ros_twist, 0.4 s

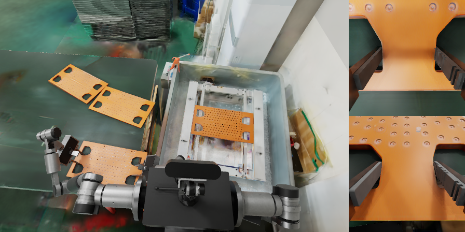R 208 298 15, 10 77 -63, 99 -13 -1, 57. L 261 654 17, -3 -25 -97, -99 13 0, 56. Camera -111 50 1177, 53 2 -85, 5 -100 1

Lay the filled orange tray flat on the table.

right_twist: {linear: {x: -0.002, y: -0.017, z: 0.032}, angular: {x: 0.00, y: -0.01, z: 0.02}}
right_gripper: {position: 0.078}
left_twist: {linear: {x: -0.003, y: 0.000, z: 0.033}, angular: {x: 0.00, y: 0.00, z: 0.00}}
left_gripper: {position: 0.078}
